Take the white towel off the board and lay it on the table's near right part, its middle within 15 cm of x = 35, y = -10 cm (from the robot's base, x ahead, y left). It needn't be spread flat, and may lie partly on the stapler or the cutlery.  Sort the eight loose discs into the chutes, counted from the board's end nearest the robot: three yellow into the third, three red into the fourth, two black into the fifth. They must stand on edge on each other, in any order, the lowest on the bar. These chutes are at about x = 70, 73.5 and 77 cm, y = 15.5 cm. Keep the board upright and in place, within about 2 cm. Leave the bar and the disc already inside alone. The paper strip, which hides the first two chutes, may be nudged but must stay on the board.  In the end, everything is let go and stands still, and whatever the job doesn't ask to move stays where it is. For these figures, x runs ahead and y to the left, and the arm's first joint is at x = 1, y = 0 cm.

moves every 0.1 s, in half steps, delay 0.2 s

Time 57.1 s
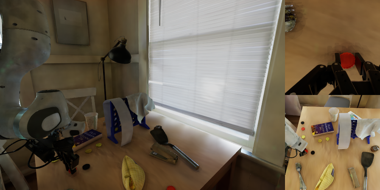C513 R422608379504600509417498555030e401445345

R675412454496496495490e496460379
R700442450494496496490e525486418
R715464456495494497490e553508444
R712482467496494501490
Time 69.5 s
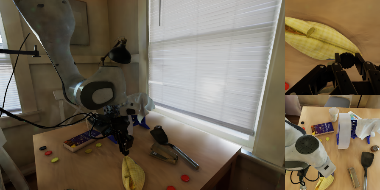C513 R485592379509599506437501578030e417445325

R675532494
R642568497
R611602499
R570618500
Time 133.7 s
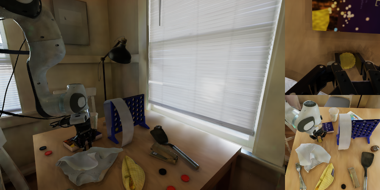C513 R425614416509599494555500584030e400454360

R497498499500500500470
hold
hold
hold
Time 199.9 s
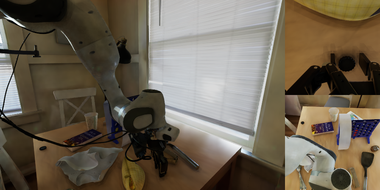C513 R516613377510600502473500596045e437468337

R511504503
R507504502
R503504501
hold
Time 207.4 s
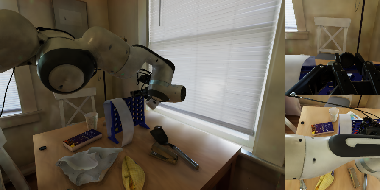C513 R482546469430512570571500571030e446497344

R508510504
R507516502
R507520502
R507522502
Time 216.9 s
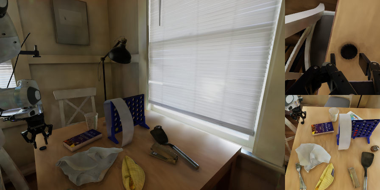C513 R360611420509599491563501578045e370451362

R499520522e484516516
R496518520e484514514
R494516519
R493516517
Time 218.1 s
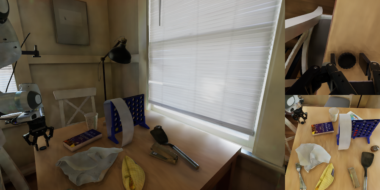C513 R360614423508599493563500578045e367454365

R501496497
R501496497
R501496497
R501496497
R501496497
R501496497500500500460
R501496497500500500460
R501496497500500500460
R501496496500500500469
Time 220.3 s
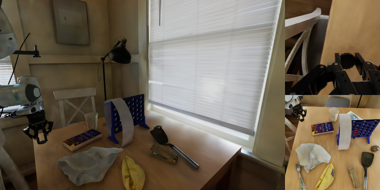C513 R362600425506600496563499578030e370446355

R660438455520504523490
R659448459525502523490
R655452465527502523490
R651450471527502523490
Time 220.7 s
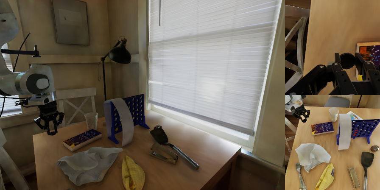C513 R385589419495600505565500576030e379438342

R648448476526502521490
R647448480526500521490
R643448480523500526490
R643446486524498528490
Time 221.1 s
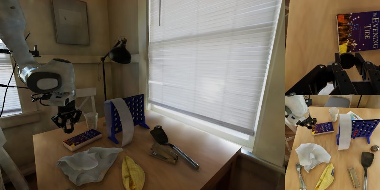C513 R410583414485597519567496574030e385435333

R650444494525500530490
R656442505527500531490
R658444513530500532490
R661448528531500536490
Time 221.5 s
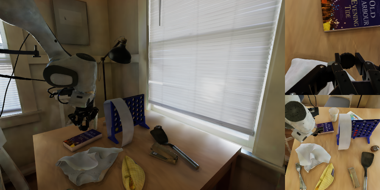C513 R432575408473591530568496573030e391434328

R664454542532500540490
R663460564535500543490
R661466579537500547490
R649472600539498548490
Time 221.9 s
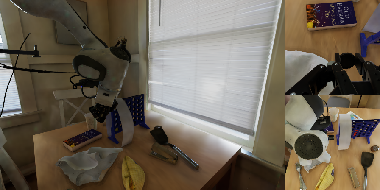C513 R453563410459579546570495571030e401438329

R640478611540498550490
R626482625540496550490
R614482633540496550490
R604482634538494551490
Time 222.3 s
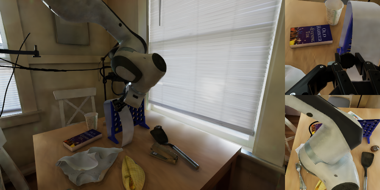C513 R472554423445556562573495569030e419450335

R599480633537494553490
R590484618531494549490
R584490601527494544490
R568498572520496535490
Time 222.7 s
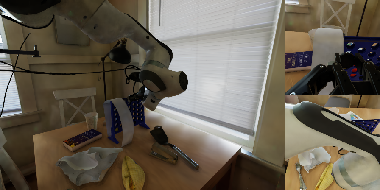C513 R483547442435529571573495568030e435469341

R557504551514496529490
R540508527507496521490
R529510511501496516490
R522512501497496511490
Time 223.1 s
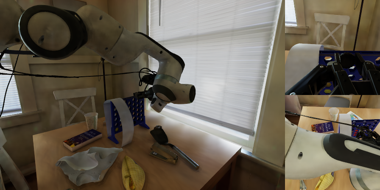C513 R490545452432513572573496569030e443486343

R516512497495498510490
R513514494495498510490
R510516492495498510490
R508516493495498510490
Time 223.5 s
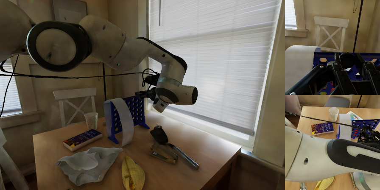C513 R491545453432511572572496569030e445492344

R509512495496498506490
R506506498
hold
hold
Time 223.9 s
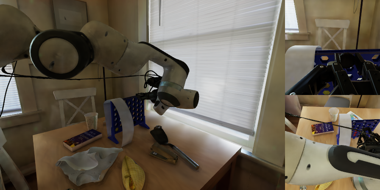C513 R493547452431509572572501569030e446495343

R498496501
hold
R496502499
R496502499
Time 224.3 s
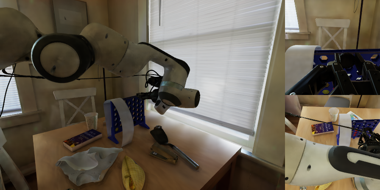C513 R493546452430510571572501570030e446496343

R496502499
R496502499
R496502499
R496502499
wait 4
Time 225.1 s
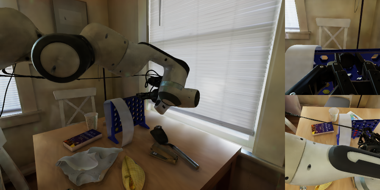C513 R493547452430510571571501570030e446496344

hold
R502496499
R502496499
hold
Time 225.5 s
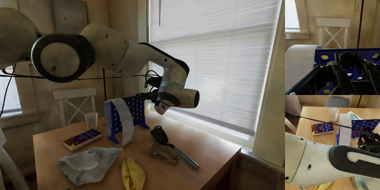C513 R492547452430510571571501570030e446496344

hold
hold
hold
hold
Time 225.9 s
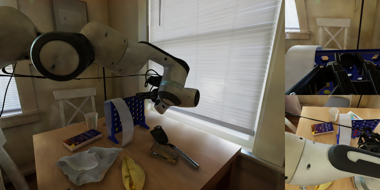C513 R492546452430510571571501570030e446496343

hold
hold
hold
R494500515
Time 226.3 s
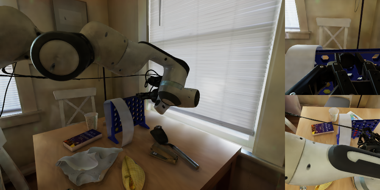C513 R492546452430510571571501570030e446495344

R486498528
R471496558
R457494586
R454492596
R456490595
R471490571
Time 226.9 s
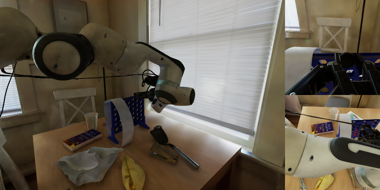C513 R486547460429512570570500571030e444495347

R487488551501506504490
R503492527500506506490
R511498515500506506490
R513504508500506506490
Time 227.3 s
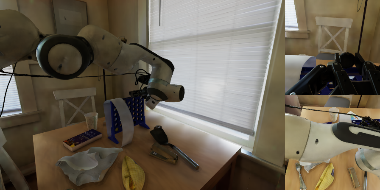C513 R481547469429512570570498571030e441495351

R513510508500506506490
R513514508500504506490
R511518509500504506490
R513514508502504506490
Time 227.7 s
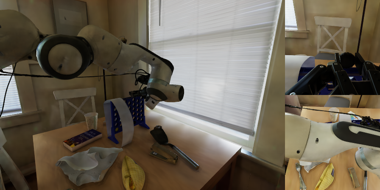C513 R481547469430513570570499571030e441495351

R513510508502504506490
R513506508502504506490
R513504508502504506490
R513504508502504506490
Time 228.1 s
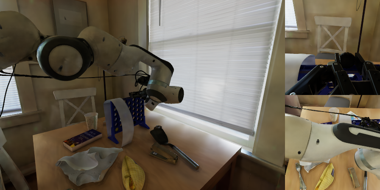C513 R481549469430512570571500571030e442496351

R513504508502504506490
R513504508501504504490
R511502507
R508500506
R504496505
R501494504
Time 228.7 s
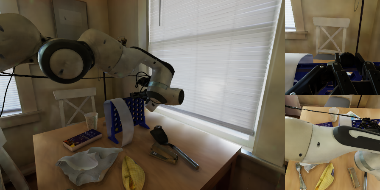C513 R482550470431511571572500570030e442498351

R501494502
R500496500
hold
hold
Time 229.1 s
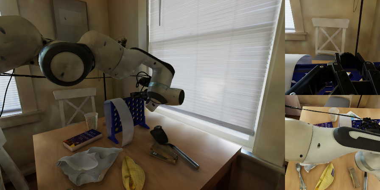C513 R483549470431510572572500569030e442499351

hold
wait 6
R497502499500498500515
R497502499500498500515
R497500499500498500515
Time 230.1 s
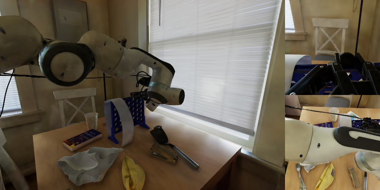C513 R483549470431510572572500569030e442499351

R497500499500498500508
hold
hold
hold
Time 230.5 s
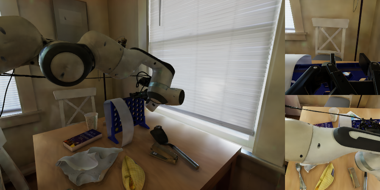C513 R483549470431510572572500569046e442499351

hold
hold
hold
hold
R509500482
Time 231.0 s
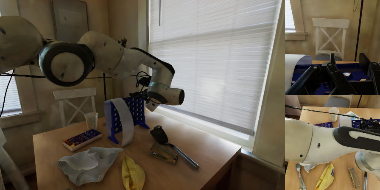C513 R482549470431510571572500570046e442499351

R517498469
R538498430
R554500398
R561518372500502500512
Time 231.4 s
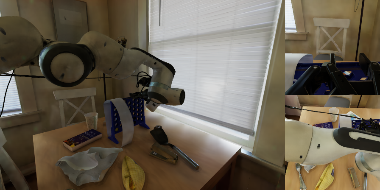C513 R484550468430510571571501570046e443499349

R559534362502502499512
R544554367504502499521
R531566378504502501512
R518566401506500500518
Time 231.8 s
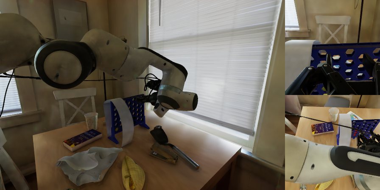C513 R494553449430511571572502570058e447500343

R511558418506500498508
R504540444506500498510
R501526460505500496500
R499510477505500496500
